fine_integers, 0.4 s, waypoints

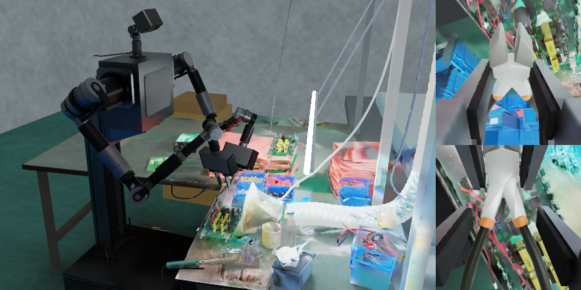R 410 -52 148, 11 28 -95, 94 -34 1, 40. L 421 -21 144, -19 -52 -83, 94 -34 -1, 21. Camera 960 -1611 924, -33 88 -34, 94 35 0
41038,-5224,14796,-24086,-16974,-3887,3975,42052,-2106,14390,22317,15745,-6795,2123

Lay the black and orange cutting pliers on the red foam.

40847,-5668,15811,-24103,-16969,-3885,5824,42048,-2153,14459,22283,15807,-6816,0
